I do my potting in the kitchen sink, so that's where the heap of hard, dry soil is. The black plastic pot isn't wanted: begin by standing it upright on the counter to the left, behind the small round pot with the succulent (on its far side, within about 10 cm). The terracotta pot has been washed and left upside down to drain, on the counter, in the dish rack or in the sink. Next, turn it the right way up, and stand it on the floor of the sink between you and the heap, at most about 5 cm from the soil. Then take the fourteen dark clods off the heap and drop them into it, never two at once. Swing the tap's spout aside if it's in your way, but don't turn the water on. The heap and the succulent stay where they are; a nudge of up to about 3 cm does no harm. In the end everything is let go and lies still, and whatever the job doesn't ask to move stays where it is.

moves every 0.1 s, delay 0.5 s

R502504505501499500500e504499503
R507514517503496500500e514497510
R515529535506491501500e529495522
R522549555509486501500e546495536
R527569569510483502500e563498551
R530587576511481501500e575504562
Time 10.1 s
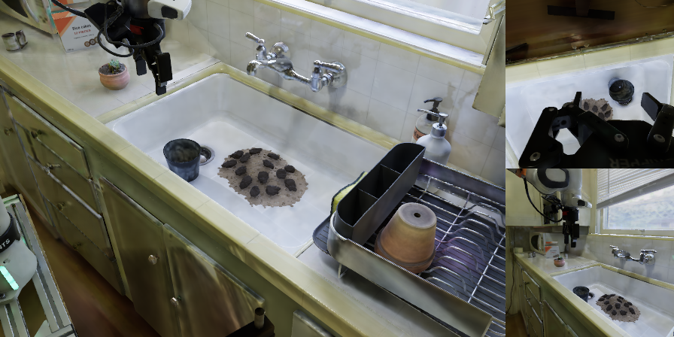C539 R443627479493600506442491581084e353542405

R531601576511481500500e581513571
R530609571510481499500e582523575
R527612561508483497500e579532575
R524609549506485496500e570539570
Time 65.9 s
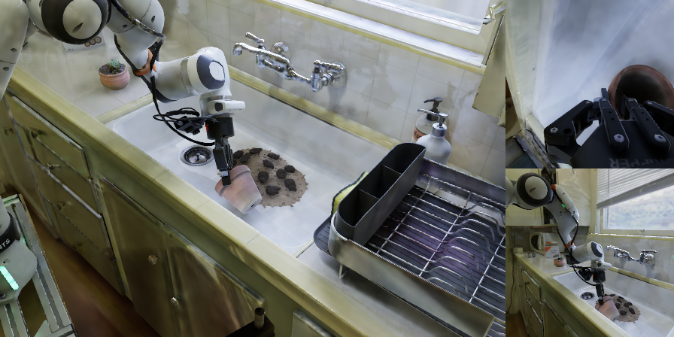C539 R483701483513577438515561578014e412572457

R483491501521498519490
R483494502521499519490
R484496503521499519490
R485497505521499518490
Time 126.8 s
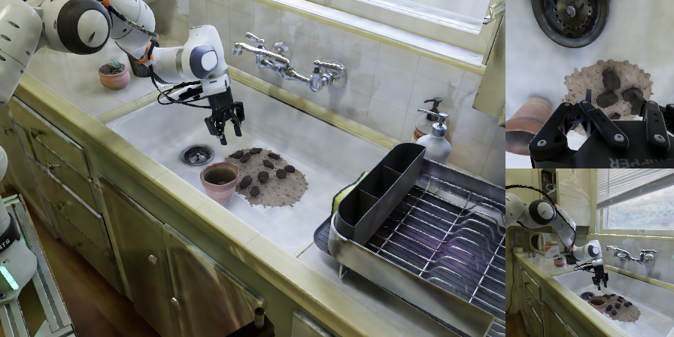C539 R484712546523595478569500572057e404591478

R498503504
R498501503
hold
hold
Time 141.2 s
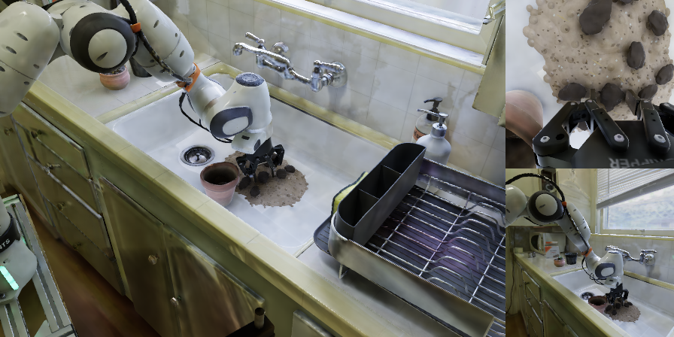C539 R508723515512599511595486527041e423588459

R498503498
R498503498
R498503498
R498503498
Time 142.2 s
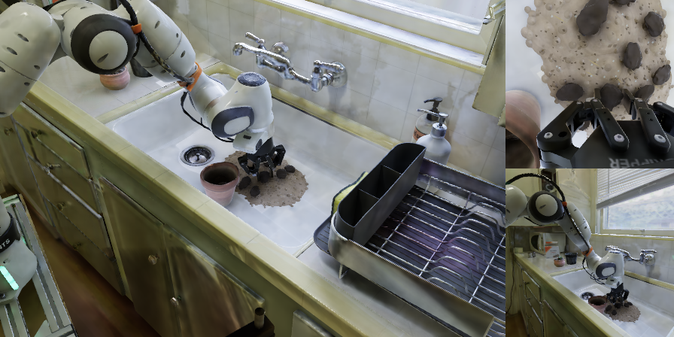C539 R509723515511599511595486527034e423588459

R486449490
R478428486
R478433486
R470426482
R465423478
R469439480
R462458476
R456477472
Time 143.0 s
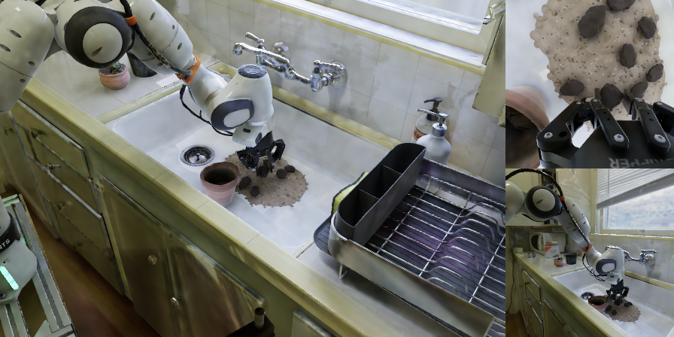C539 R507713515510599512596487527034e420581457

R459489473
R460492474499501497490
R462491476500501496490
R464488477500501495490
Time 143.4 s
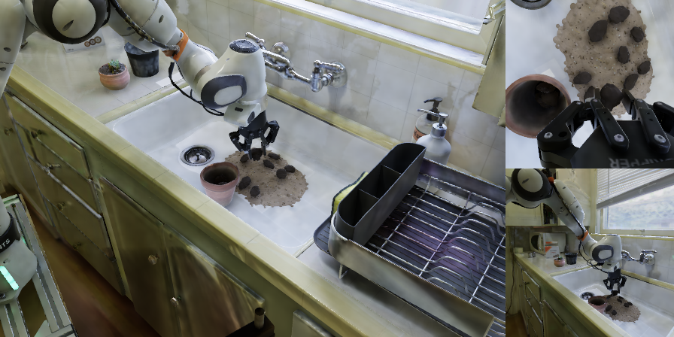C539 R502699513509599512595488527034e414570453

R473485482501501495490
R476484484501501496490
R479484486501501496490
R480485488501501496490
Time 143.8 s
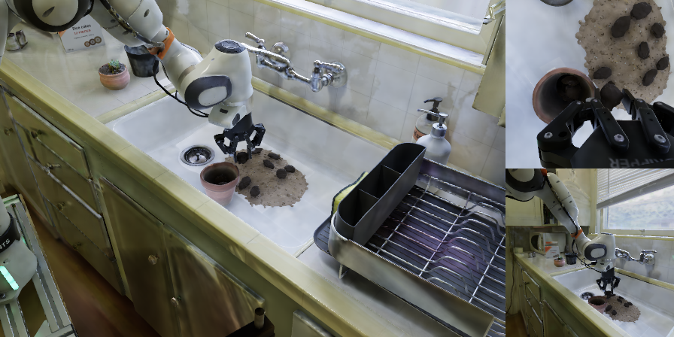C539 R492699507507599511596490528034e409564450

R481485489501501495490
R483485491501501495490
R484485492501501496490
R486485492501501496490
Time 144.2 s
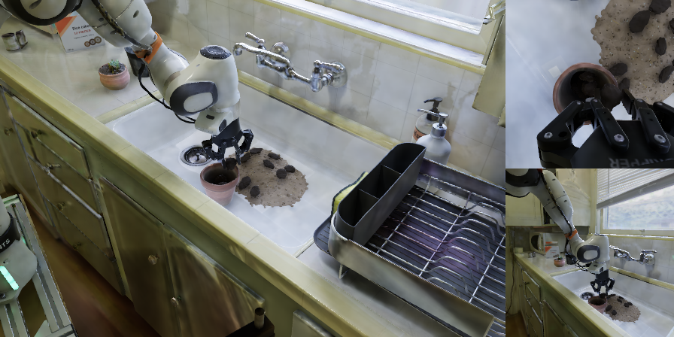C539 R484700502507599510596491528034e406561448

R487485492502501496490
R489485493502501496490
R490485494502501496515
R492484496502501496515
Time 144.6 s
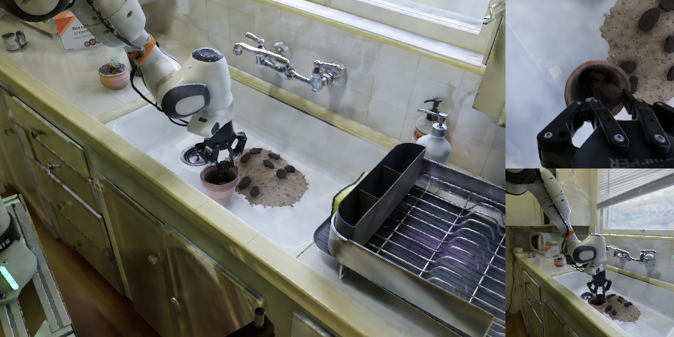C539 R480701500507599510595490528034e404559447

R493484497502501496515
R494484498502501496509
R495484499502501496500
R495484499502501496500
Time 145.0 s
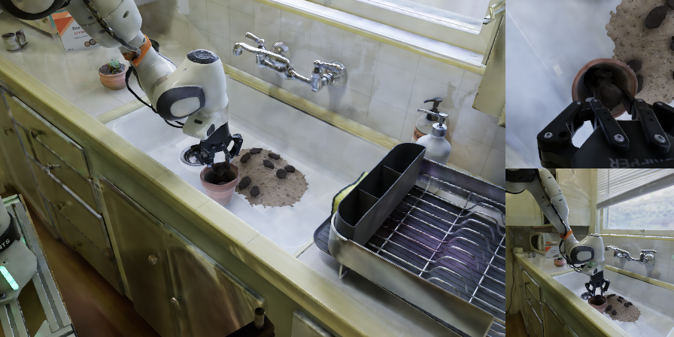C539 R478701498507599510595490528034e403558446

R495485499502501496500
R494486498501501497500
R495490497
R498494497
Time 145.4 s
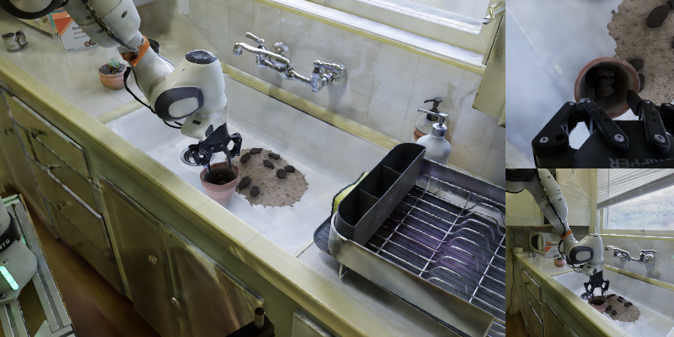C539 R477701498507599510595490528049e402557445

R500498497
R502502498
R503503500
R503503501
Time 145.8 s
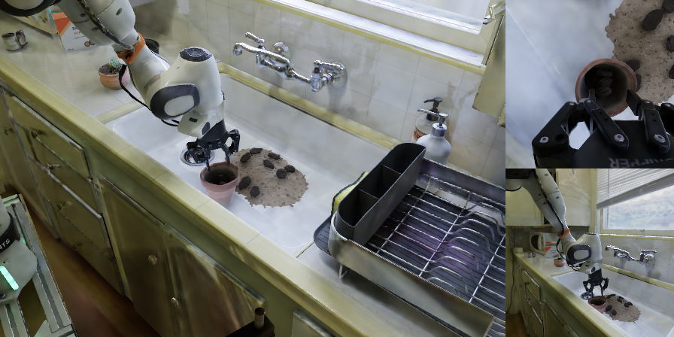C539 R477698498510599511595487527048e401556444

R502503502
R502503502
R502503502
R503503502
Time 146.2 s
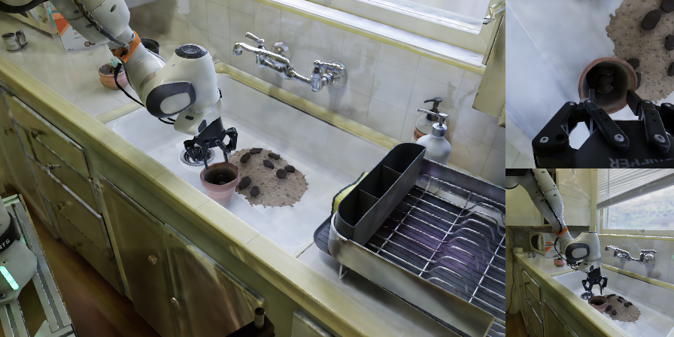C539 R476697497511599511595487527048e399554443

R503503501
R503502502
R503501502
R503500502
R502500501
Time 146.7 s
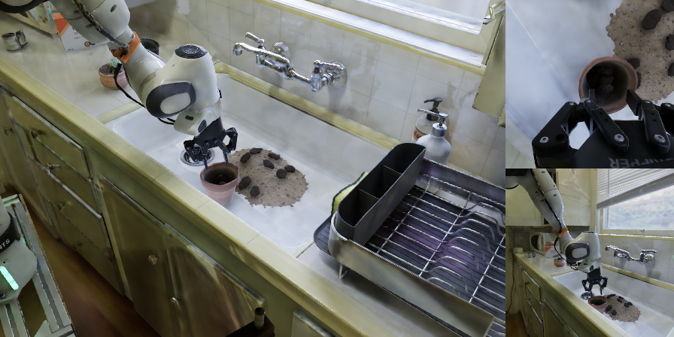C539 R476697497511599511595487527048e399554443

hold
hold
hold
hold
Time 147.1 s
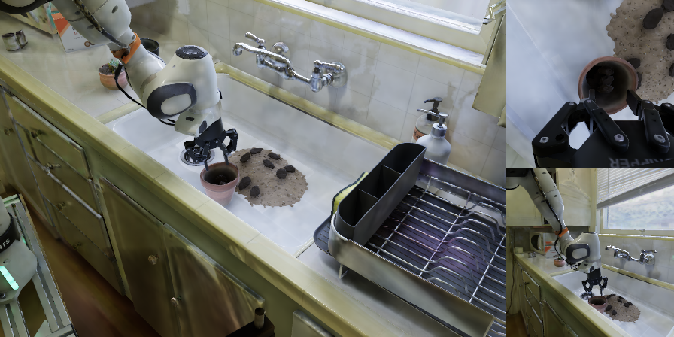C539 R476697497511599511595487527048e399555444

R500500500e500500500
R501500502500496500500e501501500
R503501505499492501500e504503501
R505502508498486501500e507505503
R506504511497480502500e511508504
R507506514496475503500e515511505
R509507516495471505500e518513505
R511507517495467505500e521516505
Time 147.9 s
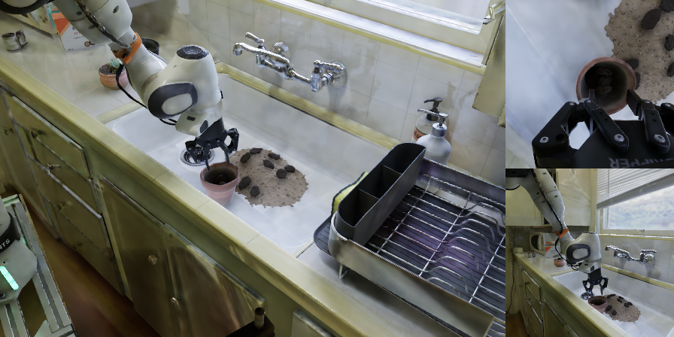C539 R477697498511599511595486528048e400555444

R514507517496464506500e524518504
R515508517497462506500e526520504
R516508517497460507500e527522503
R517507517498459507500e528523502
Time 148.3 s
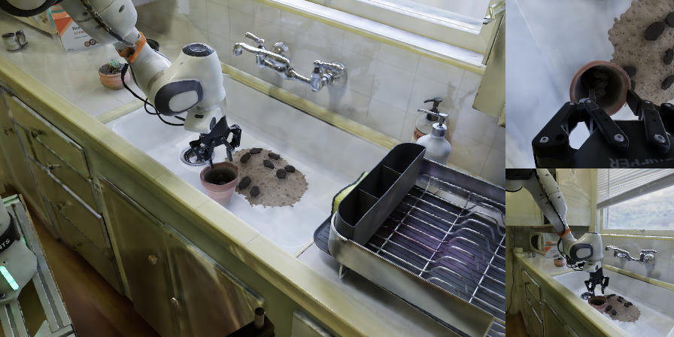C539 R478698501509599510588488545048e402557446

R517506517499458507500e529525501
R518505516500458508500e529526499
R518504513500458508500e529526498
R519502512501459508500e528527497
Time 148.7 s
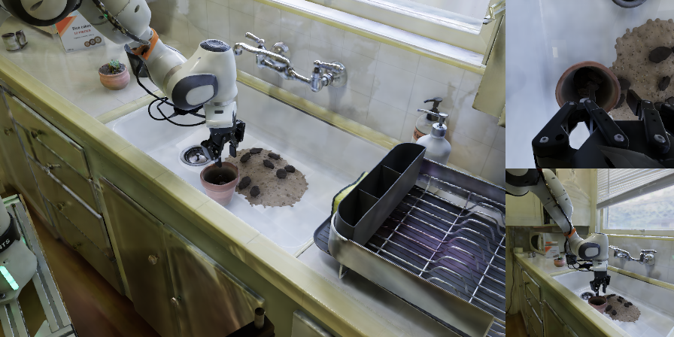C539 R482700506502600507568494573048e407561447

R519501510502461508500e527527496
R519500508503463508500e526526495
R518499506504466508500e524525494
R517498504505468508500e522524494
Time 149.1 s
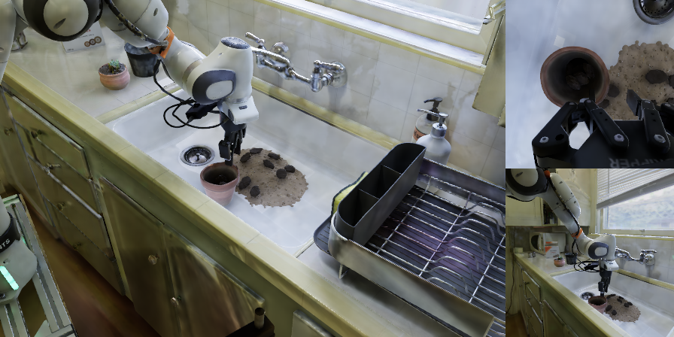C539 R486701510495600503532499595048e414567448

R516497503505472507500e520522493
R514496503505475507500e518520493
R511496502504479506500e515517494
R508496502504483505500e512514495
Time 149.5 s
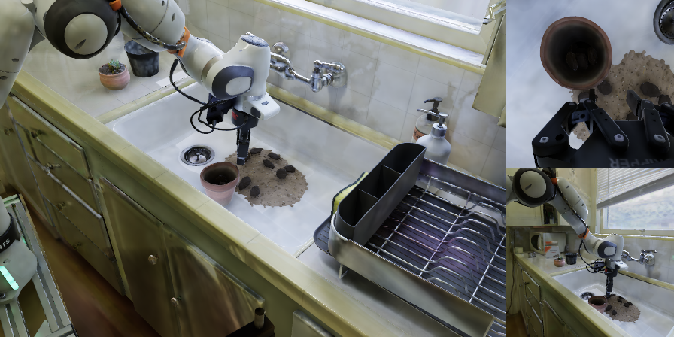C539 R491702512488599500495499600048e420574448

R505496503503488504500e509511495
R502496503502492503500e507507496
R500496503502495503500
R499496503502496503500
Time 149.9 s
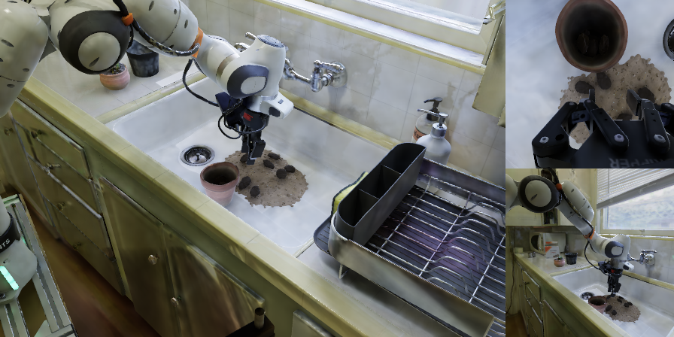C539 R496702511483598499467495594048e425579446

R499496502502497503500
R499496501502497503500
R500496501501498502500
R500498500
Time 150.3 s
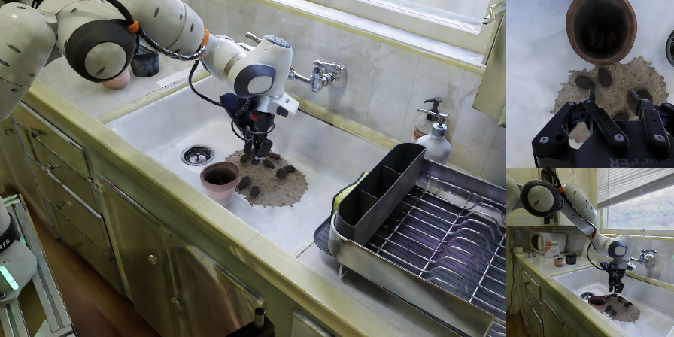C539 R498702511482598499460494591048e427581446

hold
hold
hold
hold
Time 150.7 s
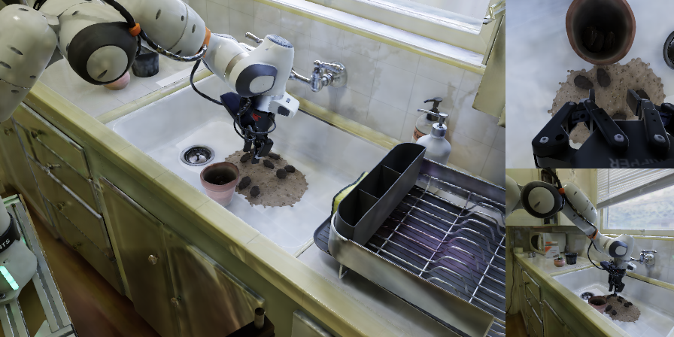C539 R498701512480598499458492590048e428582445

hold
hold
R497514500500500500493
R493528500500500500493
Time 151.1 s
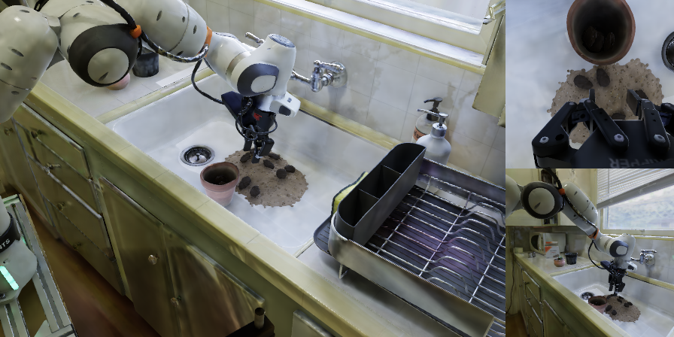C539 R498701512479598500457491590048e428583445

R492535501500500499494
R492542502
R491542503
R491538503
R493529502
R495523501
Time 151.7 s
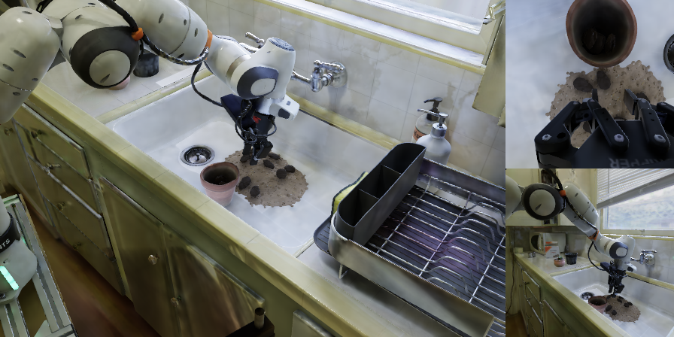C539 R497704512478597499457491590041e429584445

R497519500
R497516500500501497500
R498514499500501497500
R498513499500501497500
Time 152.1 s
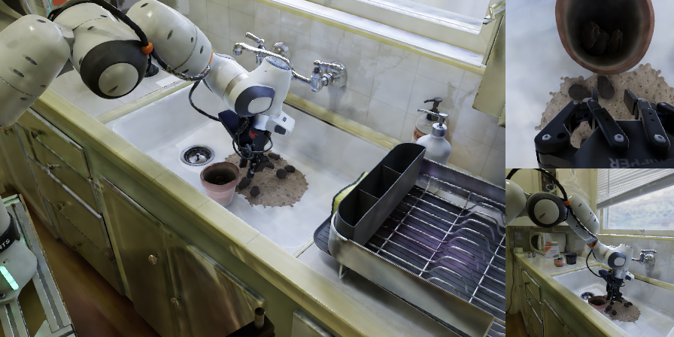C539 R494716512477597499456490589041e431589446

R498512499500501497500
R498511499499501497500
R498510499499501497500
R499508499499501497500
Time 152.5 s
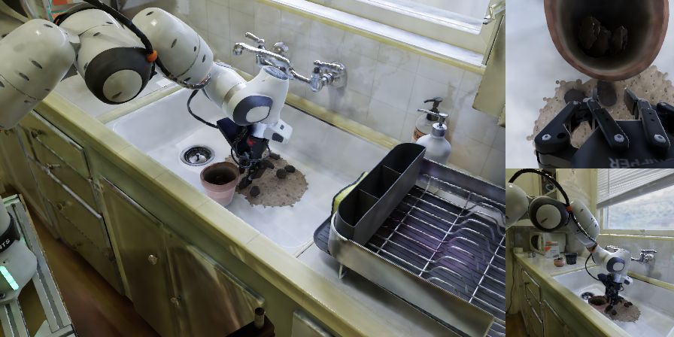C539 R493722512477597500456490589041e432592447

R500506499499501497500
R501504499499502497500
R502503499500502496500
R502502499500502496500
